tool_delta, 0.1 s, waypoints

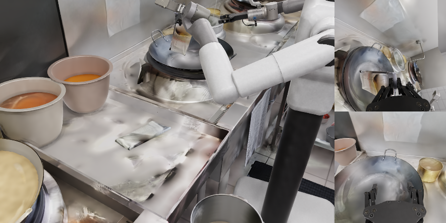R 288 529 1641, -94 24 24, 25 2 97, 70. L 47 407 1330, -23 28 93, 41 -84 35, 9. Camera 875, 0 56 83, 100 0 0

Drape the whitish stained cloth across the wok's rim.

R500500500500500500501 L487513548502499502491
